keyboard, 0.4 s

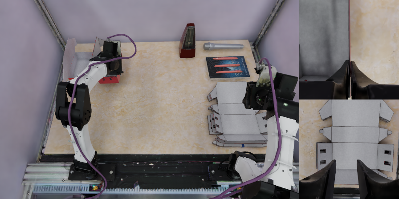R 373 740 403, -2 71 70, 100 1 2, 34. L -195 865 654, 4 78 63, 100 -3 -4, 2. Camera 969, -3 87 49, 100 4 0

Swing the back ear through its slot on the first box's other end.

R> a1 L> a10 f11 w15 x2
